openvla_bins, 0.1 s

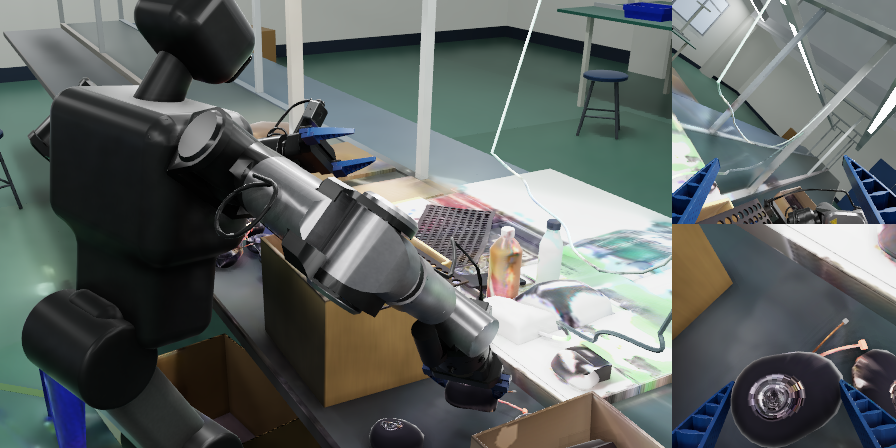R 229 283 1340, 23 54 81, 92 15 -36, 82. L 44 -147 1493, 90 -11 -41, -42 -43 -80, 100. Camera 844, 0 -92 -38

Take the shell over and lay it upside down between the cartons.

128 131 131 128 127 128 104 128 128 128 128 128 128 255
